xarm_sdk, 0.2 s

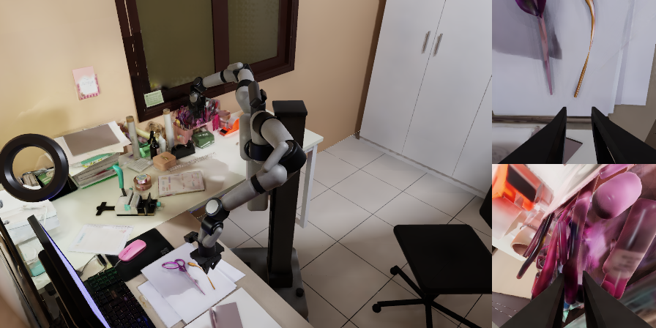R 312 -651 153, -27 -47 -84, 96 -7 -26, 18. L 224 462 91, 0 0 -100, -76 -66 0, 25. Base. Camera 124 1309 1111, -3 -82 -56, -100 4 0
right.set_servo_cartesian([311.9, -650.9, 153.1, -162.6, 28.0, 94.2])
right.set_gripper_position(166)
left.set_servo_cartesian([223.8, 461.9, 91.2, 179.9, 0.2, -49.0])
left.set_gripper_position(232)
base.move(0.0, 0.0, 0.0)

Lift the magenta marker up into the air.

right.set_servo_cartesian([311.7, -651.7, 151.4, -162.7, 28.0, 94.2])
right.set_gripper_position(164)
left.set_servo_cartesian([223.7, 462.0, 91.1, 179.9, 0.2, -49.0])
left.set_gripper_position(248)
